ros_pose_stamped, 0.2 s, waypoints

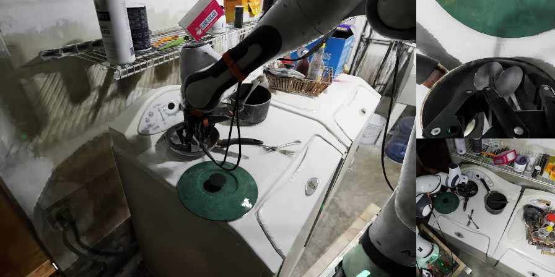R 565 163 35, 0 0 -100, 18 98 0, 43. Camera 13 533 548, 64 -50 -58, -60 -80 2
pose: {position: {x: 0.5646, y: 0.1629, z: 0.0352}, orientation: {x: 0.090, y: 0.996, z: 0.000, w: 0.001}}
gripper: {position: 0.0435}

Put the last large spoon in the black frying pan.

pose: {position: {x: 0.5656, y: 0.1636, z: 0.0350}, orientation: {x: 0.090, y: 0.996, z: 0.001, w: 0.000}}
gripper: {position: 0.0473}
